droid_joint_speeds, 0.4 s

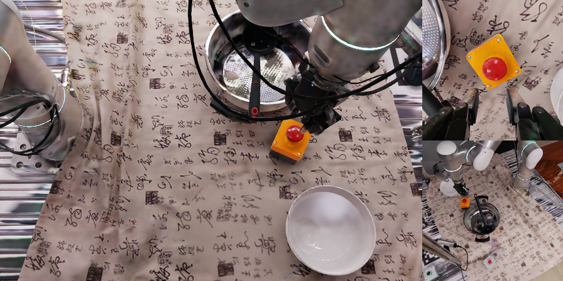R joints -5 -17 12 114 -5 39 -22, 542 -43 158, -2 0 -100, 54 -84 -1, 31. Camera 361 -347 832, 0 36 -93, 100 0 0

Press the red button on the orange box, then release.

[0.00, 0.03, 0.01, -0.02, 0.00, -0.05, -0.01, 0.00]
